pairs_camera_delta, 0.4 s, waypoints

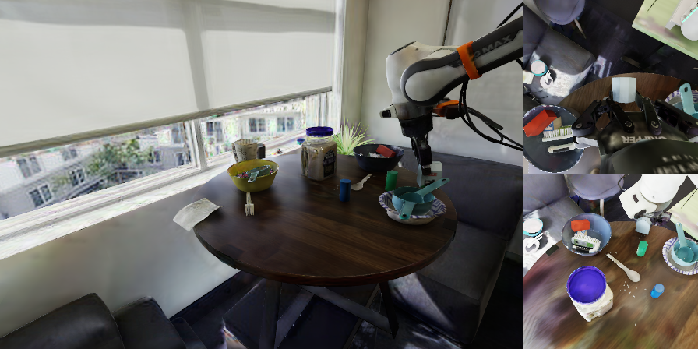R 481 -19 777, 38 87 32, -28 44 -85, 52. Camera 374, -7 -93 -37

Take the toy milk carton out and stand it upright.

position x=+2 y=+15 z=+4 rotation rx=+1.2 ry=+0.0 rz=-0.2 grip=-40
